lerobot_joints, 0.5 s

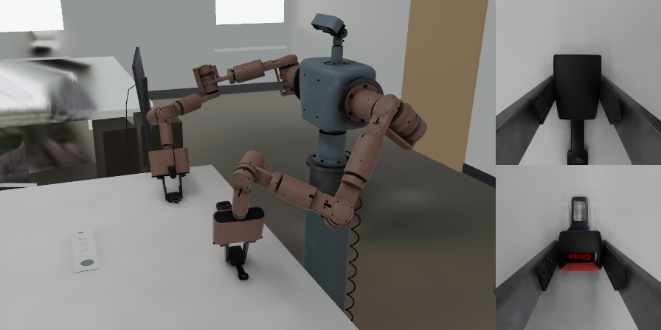R joints -17 70 10 -44 97 73 -70, 557 -231 17, 1 38 -93, 100 -2 1, 51. L joints -127 -72 125 -89 -55 98 56, 479 290 19, -5 -37 -93, -99 11 1, 49. Camera 943 1679 850, -32 -88 -34, -94 34 0
{"right_j1.pos": -16.6, "right_j2.pos": 70.2, "right_j3.pos": 10.0, "right_j4.pos": -43.6, "right_j5.pos": 96.9, "right_j6.pos": 73.1, "right_j7.pos": -70.2, "right_grip.pos": 62, "left_j1.pos": -126.9, "left_j2.pos": -72.3, "left_j3.pos": 125.4, "left_j4.pos": -88.8, "left_j5.pos": -55.0, "left_j6.pos": 98.4, "left_j7.pos": 56.1, "left_grip.pos": 60}

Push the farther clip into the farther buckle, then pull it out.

{"right_j1.pos": -15.6, "right_j2.pos": 70.8, "right_j3.pos": 10.1, "right_j4.pos": -43.6, "right_j5.pos": 97.1, "right_j6.pos": 74.3, "right_j7.pos": -69.3, "right_grip.pos": 13, "left_j1.pos": -128.9, "left_j2.pos": -74.7, "left_j3.pos": 126.5, "left_j4.pos": -88.9, "left_j5.pos": -54.7, "left_j6.pos": 99.6, "left_j7.pos": 53.2, "left_grip.pos": 8}
